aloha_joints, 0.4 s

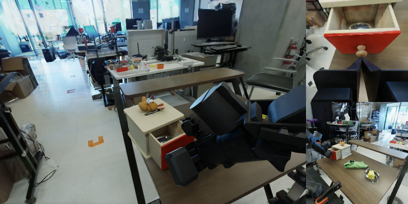R joints 38 131 69 11 16 23, 427 277 63, 64 17 -75, 19 -98 -5, 0. Camera 199 450 365, 84 -30 -46, -36 -93 -4
[0.666, 2.281, 1.198, 0.195, 0.271, 0.398, 0.00]

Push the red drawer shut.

[0.642, 2.329, 1.294, 0.153, 0.256, 0.377, 0.00]
